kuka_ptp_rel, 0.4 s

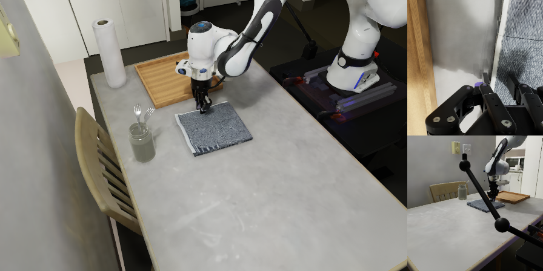R joints -3 39 -8 -108 10 148 -20, 618 -119 24, 2 1 -100, -1 100 1, 32. Camera 964 632 803, -28 -60 -75, -90 43 0

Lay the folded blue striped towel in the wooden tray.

PTP_REL {A1 0.07, A2 0.10, A3 -0.07, A4 0.26, A5 -0.20, A6 -0.40, A7 -0.10}
GRIP(0.0)
